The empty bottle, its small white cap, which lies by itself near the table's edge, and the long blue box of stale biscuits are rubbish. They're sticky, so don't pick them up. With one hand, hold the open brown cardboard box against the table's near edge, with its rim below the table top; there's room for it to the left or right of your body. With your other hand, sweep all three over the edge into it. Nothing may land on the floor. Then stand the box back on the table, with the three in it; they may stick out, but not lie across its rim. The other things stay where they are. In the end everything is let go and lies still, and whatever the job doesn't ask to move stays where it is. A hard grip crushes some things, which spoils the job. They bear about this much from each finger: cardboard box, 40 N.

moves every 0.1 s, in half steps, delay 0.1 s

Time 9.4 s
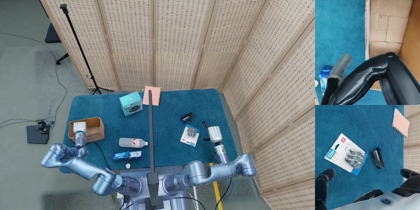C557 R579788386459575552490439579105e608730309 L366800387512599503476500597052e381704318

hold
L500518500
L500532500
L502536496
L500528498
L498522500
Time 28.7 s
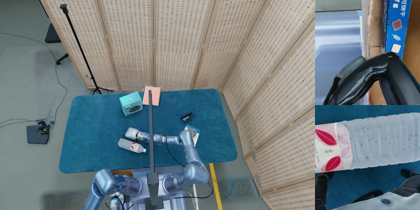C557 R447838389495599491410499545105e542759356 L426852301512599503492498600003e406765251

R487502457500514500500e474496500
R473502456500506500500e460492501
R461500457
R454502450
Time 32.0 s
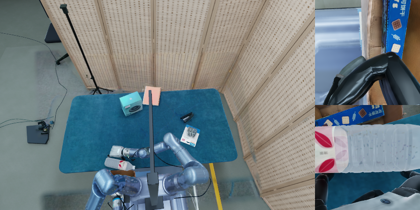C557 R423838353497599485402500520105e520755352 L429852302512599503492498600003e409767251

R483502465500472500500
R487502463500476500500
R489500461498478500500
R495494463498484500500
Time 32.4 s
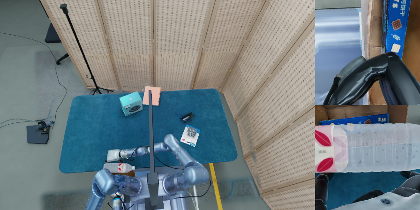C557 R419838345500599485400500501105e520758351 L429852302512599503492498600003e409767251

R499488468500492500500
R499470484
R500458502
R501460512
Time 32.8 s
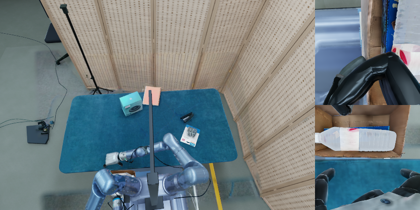C557 R419834340501599484400500495105e519755352 L430852302512599502492498600003e409767251

R501468508
R502476504
R500480506
R500484504
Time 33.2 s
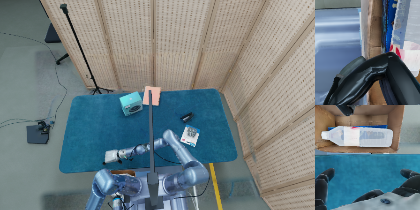C557 R419828342501599485400500495105e519747355 L430852302512599502492498600003e409767251

R500484504
R502484504
R500484504
R500486502
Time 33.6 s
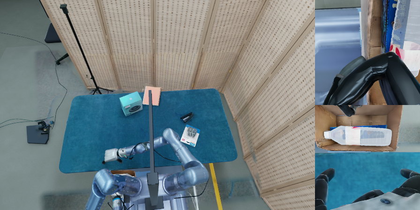C557 R419825343501599485400500495105e519744356 L430852302512599502492498600003e409767251

R500492500
hold
hold
hold
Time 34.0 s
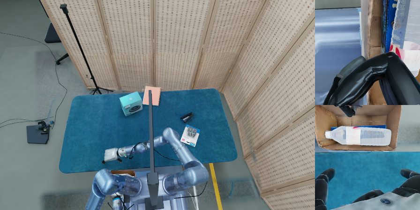C557 R419823343501599485400500495105e519742357 L430852302512599502492498600003e408766251

hold
R519486518500506500500 L483496485
R539470535500514500500 L464492467
R531476535500514502500 L466494471
R533474535500514500500 L473478484
R547468538498516500500 L475460488
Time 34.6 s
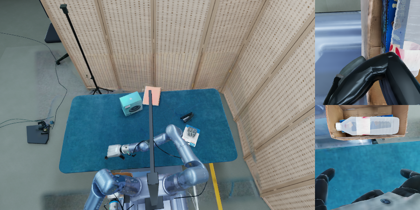C557 R425819348499599485400500503105e523736360 L425850297512599503492498600003e406763250

R545464546502518500500 L465446487
R539472537500516500500 L465440489
R534474529500512500500 L465436491
R521486520500508500500 L478462494
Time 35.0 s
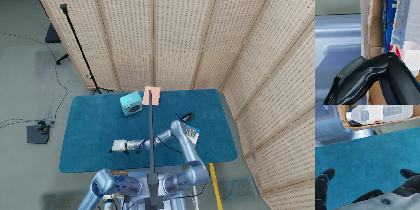C557 R433812355498599485401500514105e530727362 L418839295513599503492498600003e399754249

R520484522500508500500 L479462492
R530478524500512500500 L473448490
R535474535502514500500 L463436489
R523486520500508500500 L478464494
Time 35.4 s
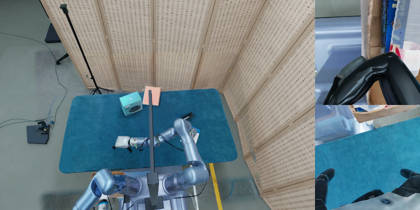C557 R439808360496599485402500521105e534722362 L413829294512599503492498600003e393745249

R523484520500508500500 L478464494
R530478524500512500500 L473448492
R533474535500514500500 L463436491
R521486520500508500500 L478462494
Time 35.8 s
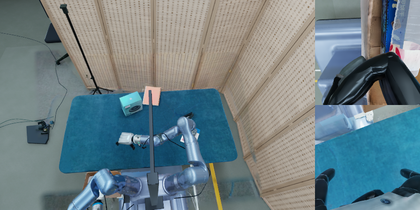C557 R444804365495599485404500528105e538717362 L408819292513599503492498600003e389736251

R524482522500510500500 L476462494
R538474529498514500500e523462492 L470448494
R533474535500514500500 L468450496
R517488519 L476462504
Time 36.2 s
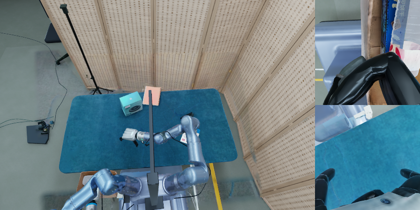C557 R450799371494599485407500537105e542712362 L403810291512599503492498600003e385726254

L475464510
L472468522
L472476528
L473486542
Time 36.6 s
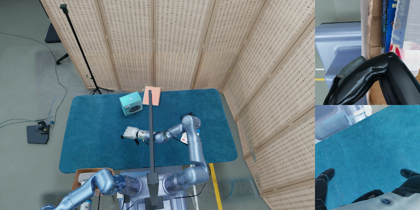C557 R451798372494599486407500538105e543710361 L398803294513599503492498600003e383718259

L470492554
L469496564
L469500566
L471500568
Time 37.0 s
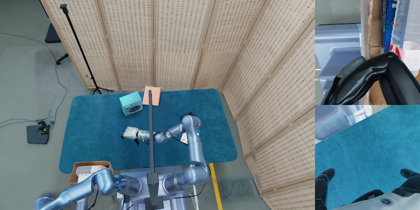C557 R451798372494599485407500538105e543710361 L392801306513599503492498600003e379714267

L483500541
L481500541
L474502554
L466498570
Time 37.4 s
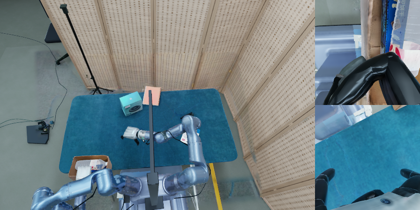C557 R451798372494599485407500538105e543710361 L388802316513599502492499600003e377711274

L479498540
L477500540504502502500
L468502554
L461498565506500502500
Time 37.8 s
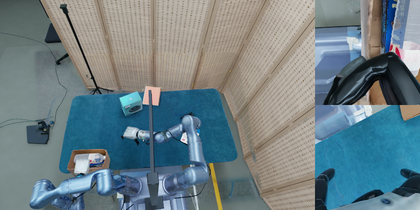C557 R451798372494599485407500538105e543710361 L383802326513599504493497600003e375709281

L459504563506500502500
L461510559506500502500
L473508542
L484512531
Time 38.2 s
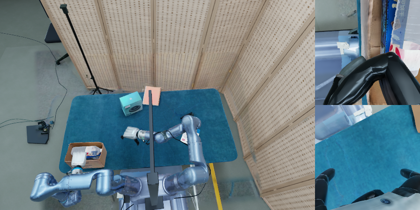C557 R451798372494599485407500538105e543710361 L376803338512599507493493600003e374709287

L482518529502500500500
L484514525
L493516513
L498520506
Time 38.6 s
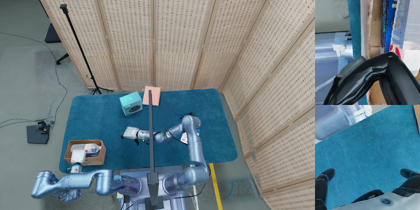C557 R451798372494599485407500538105e543710361 L373806342512599508493493599003e373712289

L498520504
L498516504
L498514504
L498516504
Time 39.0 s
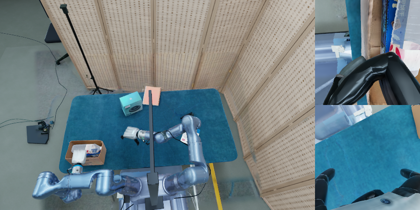C557 R451798372494599485407500538105e543710361 L373809343512599509493492599003e373716289

L498518502
L498516500
L500510498
L500506498
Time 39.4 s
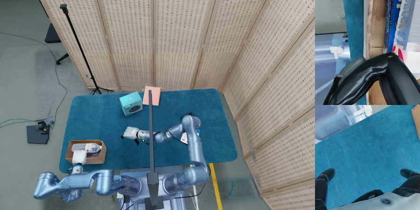C557 R451798372494599485407500538105e543710361 L373811344511599510493491599003e372718289

L500506498
L500506498
L500506498
hold
hold
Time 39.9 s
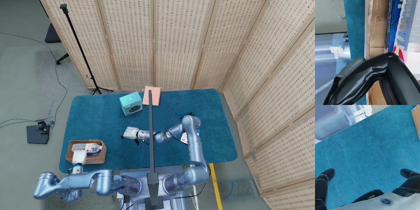C557 R451798372494599485407500538105e543710361 L373811343511599509493492599003e372719289

hold
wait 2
L500500500502500500536
L500500500502500500536
L500498500500500500521
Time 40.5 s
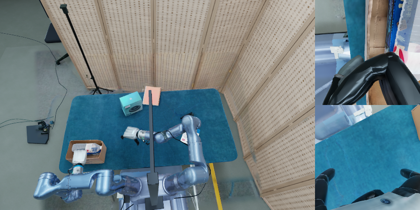C557 R451798372494599485407500538105e543710361 L373812343512599509493492599020e372719289

L498498500500500500506
L496498500
hold
hold
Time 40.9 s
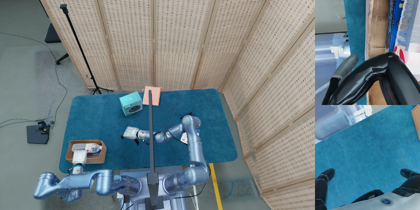C557 R451798372494599485407500538105e543710361 L373812343512599509493492599030e372718289

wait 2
L500458500
L500418500
L498424494
L501450484
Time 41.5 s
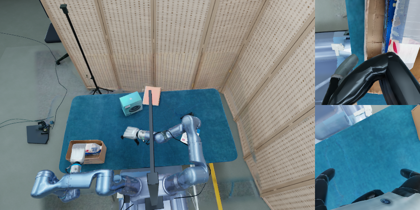C557 R451798372494599485407500538105e543710361 L373802343512599510493491599030e374709289

L505452458
L505440440
L501464458
L501488486
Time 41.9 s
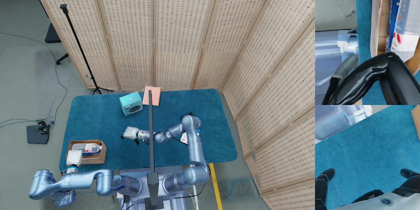C557 R451798372494599485407500538105e543710361 L374791336512599509493491599030e379698287

hold
hold
hold
hold
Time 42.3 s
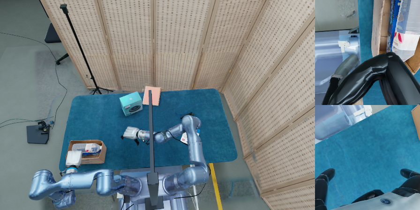C557 R451798372494599485407500538105e543710361 L374790335512599509493491599030e379697287

hold
hold
hold
hold
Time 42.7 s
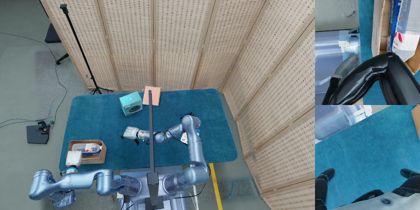C557 R451798372494599485407500538105e543710361 L374790335512599509493492599030e379697287

hold
hold
hold
hold
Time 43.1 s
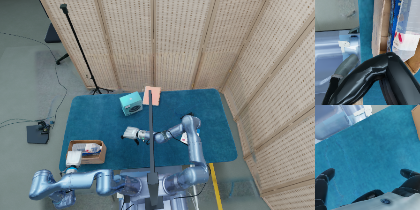C557 R451798372494599485407500538105e543710361 L374790335512599509493492599030e379697287

hold
hold
hold
hold
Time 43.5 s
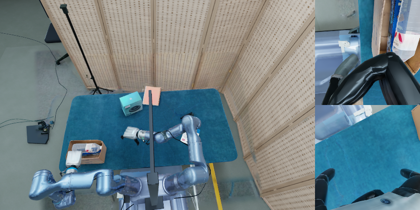C557 R451798372494599485407500538105e543710361 L374790335512599509493492599030e379697287

done
